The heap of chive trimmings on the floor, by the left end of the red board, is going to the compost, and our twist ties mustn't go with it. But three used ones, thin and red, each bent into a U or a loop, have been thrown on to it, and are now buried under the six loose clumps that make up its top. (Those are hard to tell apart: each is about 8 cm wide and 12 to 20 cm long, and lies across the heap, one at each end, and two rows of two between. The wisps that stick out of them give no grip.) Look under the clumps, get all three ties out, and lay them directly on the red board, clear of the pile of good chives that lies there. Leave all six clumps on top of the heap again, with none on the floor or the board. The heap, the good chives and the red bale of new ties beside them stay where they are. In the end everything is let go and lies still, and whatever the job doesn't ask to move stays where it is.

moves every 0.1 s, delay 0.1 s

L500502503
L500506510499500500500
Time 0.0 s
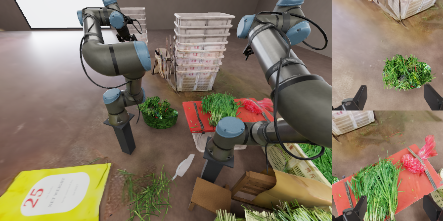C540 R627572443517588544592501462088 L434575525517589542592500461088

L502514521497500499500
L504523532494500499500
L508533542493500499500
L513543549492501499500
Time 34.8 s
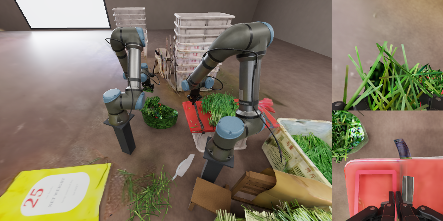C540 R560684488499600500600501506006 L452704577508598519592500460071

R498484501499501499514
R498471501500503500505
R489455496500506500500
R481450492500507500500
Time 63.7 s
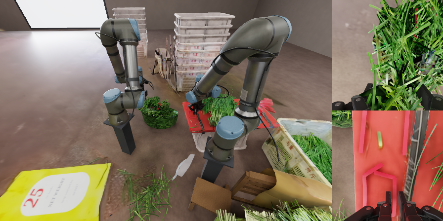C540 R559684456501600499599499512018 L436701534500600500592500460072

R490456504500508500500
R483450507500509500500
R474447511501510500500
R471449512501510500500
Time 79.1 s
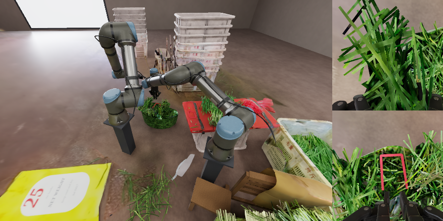C540 R470710547500600500589500454020 L421701559501600499592499460068

R502511508500519500500
R502513509500522500500
R503514510500524500500
R503516510500527500500
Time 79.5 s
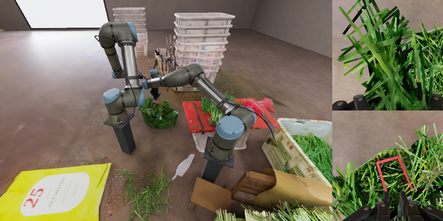C540 R471714549500600500575500434020 L421701559501600499592499460068

R504517511500528500500
R504518511500530499500
R504518511500530499500
R504519510500531500500
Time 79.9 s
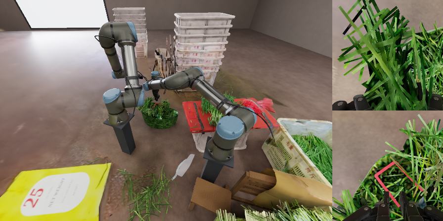C540 R472720553501600500547499412020 L421701559501600499592499460068

R505519510500531500500
R505518510501530500500
R505517510501529500500
R505517509501528500500
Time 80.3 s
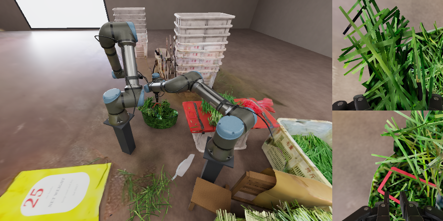C540 R474727557501600500510500400020 L421701559501600499592499460068

R505516509500526501500
R505515507500524500500
R505514506500521500500
R503512505500519500500
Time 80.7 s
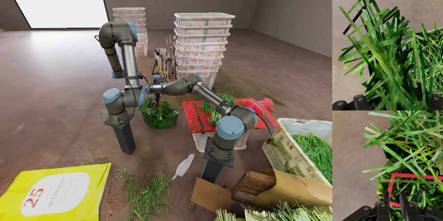C540 R476733560500600500477500403020 L421701559501600499592499460068

R503510504500515501500
R502507502500511500500
R501504502500506500500
hold
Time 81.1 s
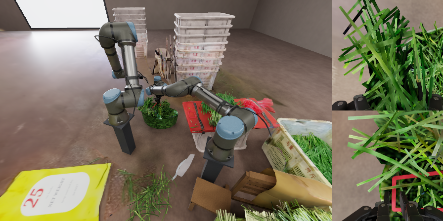C540 R477736561500600500460500408020 L421701559501600499592499460068

hold
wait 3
R501501499
R501501499
R501501499
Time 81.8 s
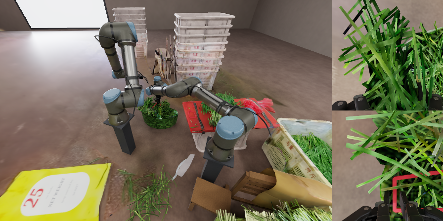C540 R477737561500600500459500409020 L421701559501600499592499460068

R500499501
R500500501
hold
R499500501
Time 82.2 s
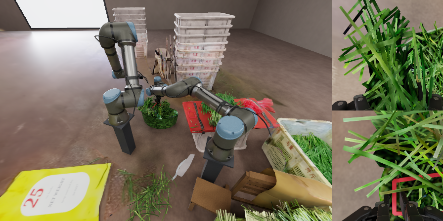C540 R478738561500600500459500409020 L421701559501600499592499460067

R499501501
R499502501
R500503500
hold
R500500500
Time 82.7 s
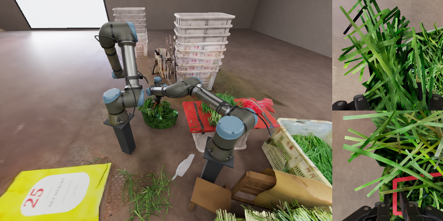C540 R477738561500600500459500409020 L421701559501600499592499460067

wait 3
R500500500500500500480
R500500500500500500480
R500500500500500500480
R500500500500500500493
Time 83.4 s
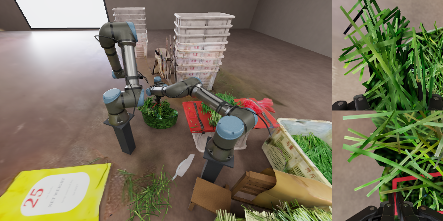C540 R477738561500600500459500409007 L421701559501600499592499460067

R500500500500500500493
R500500500500500500493
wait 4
R500482500
R500464500
R500443500
R499435501
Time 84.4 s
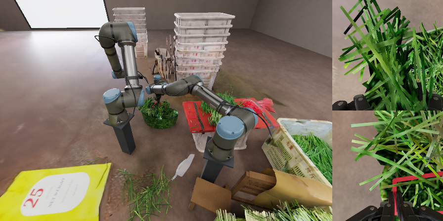C540 R477731561500600499459500409007 L421701559501600499592499460067

R502432497500497500493
R505432493500494500493
R510434485500489500493
R513435480500487500493
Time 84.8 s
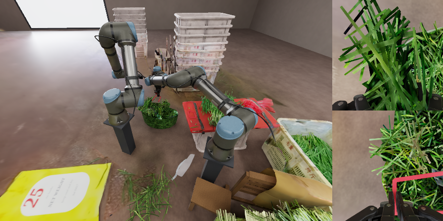C540 R479708559501600499463500407007 L421701559501600499592499460067

R516439474500483500493
R517440472501482501493
R519443468501481501493
R520444466501481501493
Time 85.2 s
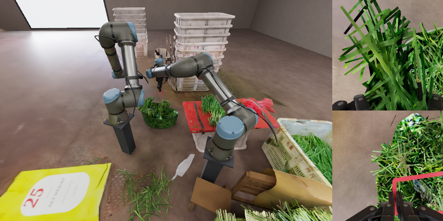C540 R485686550501600500483500401007 L421701559501600499592499460067

R521447463500482500493
R522449462500483500493
R514467476500490500493
R506485489500496500493
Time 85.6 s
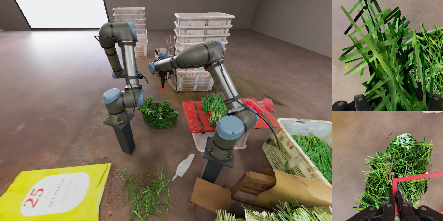C540 R493668537500600500505500400007 L421701559501600499592499460067

R499498500
hold
hold
hold
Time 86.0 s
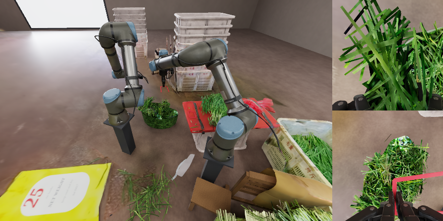C540 R494666536500600500506500400007 L421701559501600499592499460067

hold
R500500498
R502501493
R506503485
R511502476
R516503468
R520504461
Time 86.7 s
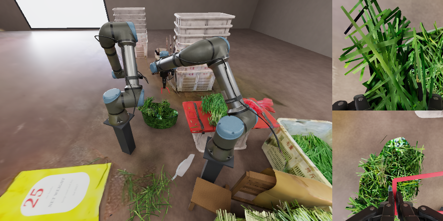C540 R497667528501600500506500400007 L421701559501600499592499460067

R524506454
R528508447
R533509441
R538510437
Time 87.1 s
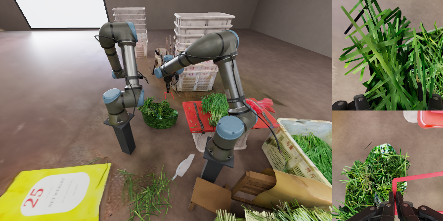C540 R507671509501600500506500400007 L421701559501600499592499460067

R542511433
R545512430
R547513428
R548513429
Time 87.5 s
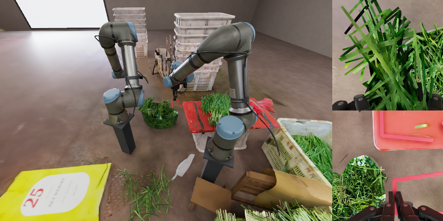C540 R521675487501600500506500400007 L421701559501600499592499460067

R549513430
R548513433
R546512437
R542511443
